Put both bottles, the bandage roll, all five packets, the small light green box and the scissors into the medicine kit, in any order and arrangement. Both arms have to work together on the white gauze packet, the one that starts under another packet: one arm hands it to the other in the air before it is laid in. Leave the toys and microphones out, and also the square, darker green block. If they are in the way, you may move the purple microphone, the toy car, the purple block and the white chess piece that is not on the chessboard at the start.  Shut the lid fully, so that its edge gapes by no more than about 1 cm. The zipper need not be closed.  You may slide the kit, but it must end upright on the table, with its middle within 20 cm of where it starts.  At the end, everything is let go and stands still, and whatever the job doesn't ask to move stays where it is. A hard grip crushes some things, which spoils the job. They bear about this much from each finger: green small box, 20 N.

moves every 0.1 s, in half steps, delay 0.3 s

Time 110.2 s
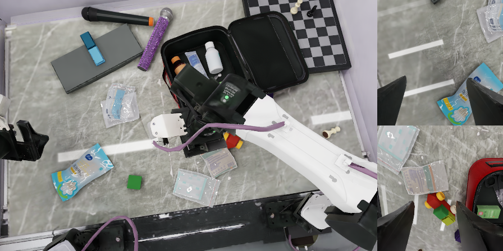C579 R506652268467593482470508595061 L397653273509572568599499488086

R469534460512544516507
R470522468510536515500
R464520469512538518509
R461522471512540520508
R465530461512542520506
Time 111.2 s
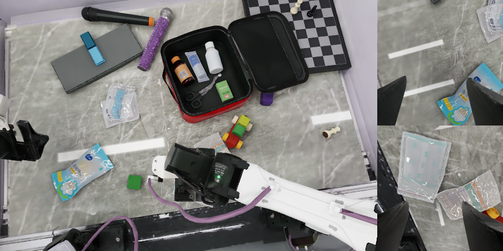C579 R504671244468595497503504600078 L397653273509572568599499488086

R469500490507522521500
R468494496507522521500
R470492498508518519500
R470492498508516519500
R472492496506516519500
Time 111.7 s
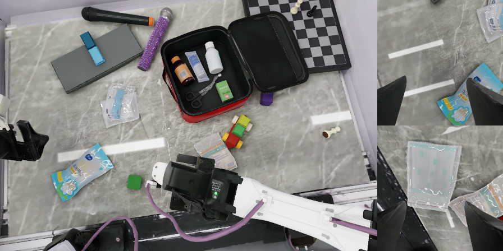C579 R503676239467594503515502599084 L397653273509572568599499488086

R474496497506516517500
R476492501506514517500
R475488505506510517500
R477488507506508517500
R477488509506506515500
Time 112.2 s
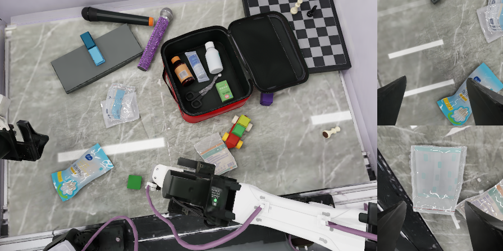C579 R502677237466594506521501598084 L397653273509572568599499488086

R479486507504506515500
R479486507504506515500
R479486507504504515500
R483488506504504513500
R487490504503502508500
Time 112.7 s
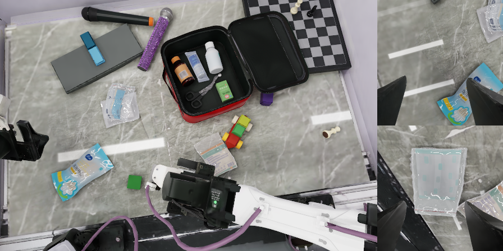C579 R501678237465593507523501597084 L397653273509572568599499488086

R494494501
hold
hold
hold
R499514496504500497500 L522510515
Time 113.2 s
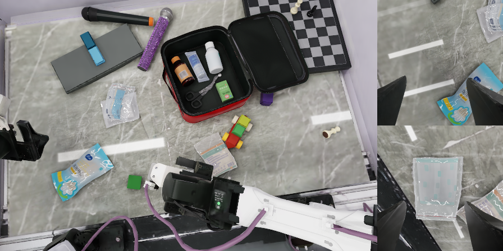C579 R499676238460591510525500597084 L397653273509572568599499488086

R497526492511502495500 L546520532
R495534491515504494500 L559528542
R495546491517506492500 L563534546
R494554497517510490500 L554534549500490502500
R496552499517510490500 L546534550500488502500
R498546504513508494500 L548536553500486502500
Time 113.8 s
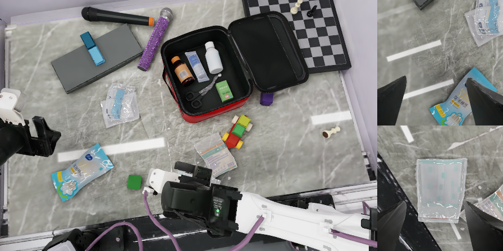C579 R498677236459590514524496597084 L405655276512573568599499483085

R499538508508506497500 L548536553502486502500
R501534510506506497500 L546534552502486502500
R501530508504504497500 L550536553502486500500
R501526506 L549534557504486501500
R503524504 L547532554504486501500
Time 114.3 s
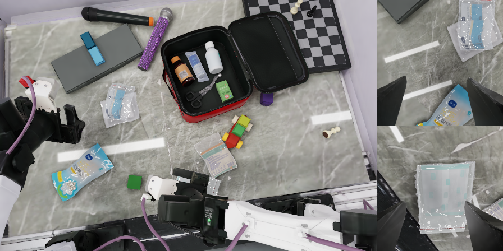C579 R497684234462590522526488596084 L418661285512573567598499483085

R507520507 L551528557506488503500
R509520511 L553524561506488503500
R510520513501502494500 L550518563508488503500
R510518515501500494500 L553512571510488501500
R512516520501500494500 L553508575512488502500
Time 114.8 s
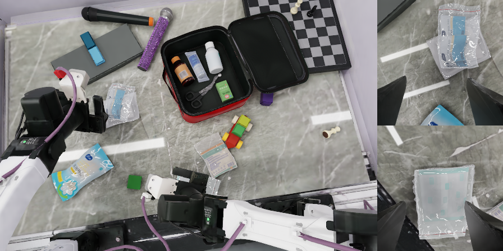C579 R496685235461589523527487595084 L431669292512575565599499483085

R511516522501500494500 L551508573512488502500
R513516524501500494500 L531500556512488500500
R513516524501498494500 L511494538510488499500
R512518520497496494500 L494484528510488499500
R510522515495496495500 L493484525510490501500
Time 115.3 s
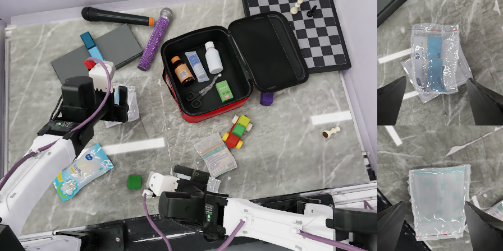C579 R497686237462589524529487595084 L444675301512576564599499483085

R507524509488496498500 L493484523508492501500
R506528503482496500500 L493484523508492501500
R506528501478496501500 L493488519508494501500
R506528501476494501500 L496494512
R506526497480494499500 L498502504
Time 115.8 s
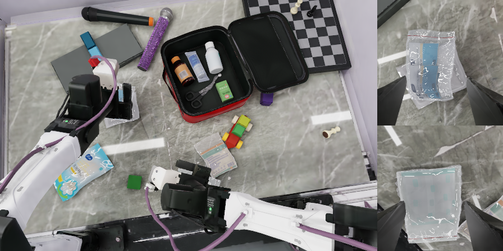C579 R498687240462589523530488595084 L445675303510575566599499486085

R507524495486494496500 L498506498
R509522495491494495495 L498506498
R509520495495494493495 L501504496
R508520497495494493490 L501502496
R510520499495494493490 L501502496
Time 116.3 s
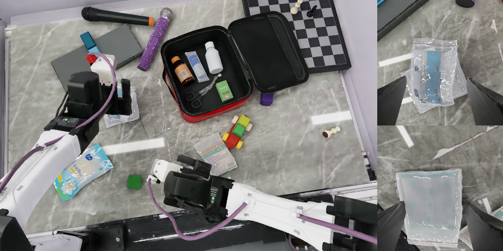C579 R498688241458590515531498595084 L444673305508572569599500488085

R510520499495496493490
R512518502499498494490 L501502496
R512518500499498492490 L501502496
R514516500501498492490 L501502496
R514516500501498492495 L501502496
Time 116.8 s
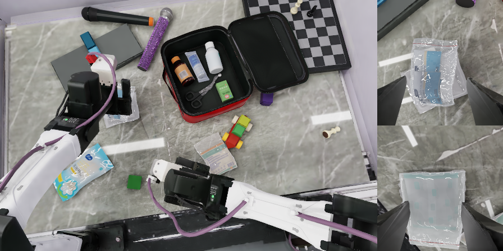C579 R497688240457590512529501596072 L444673305508572569599500488085

R514518498501498492495 L501502496
R514516498501498492495
R514518498501498492505
R514516498501498492500
R514516498501498492500
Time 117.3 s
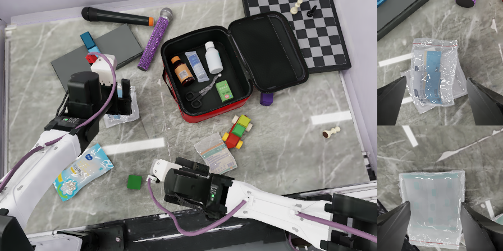C579 R497688240457589511528502596070 L444673305508572569599500488085

R514504498501500492500
R514490498501500492500
R514468498501500492500
R514450498501500492500
R512444500501500492500
R508436501
R496430503502500502505
R489426505503500506500
R500500500500500500500 L500500500
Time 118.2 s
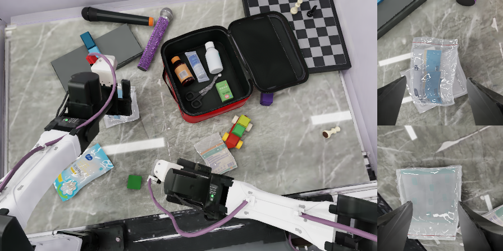C579 R500687239462592510528501596065 L444674305508573568599500488085

R500500500500500500505
R500504500
R496494501500500502505
R492486503501502504505
R492486503
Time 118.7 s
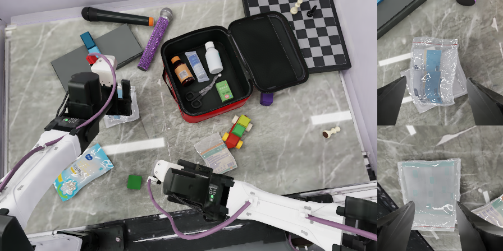C579 R501685239465593509527501596058 L444674305508573568599500488085

R492486503501502504505
R492486503501502504505
R492486501
R492486501501502504505
R492486501501502504505
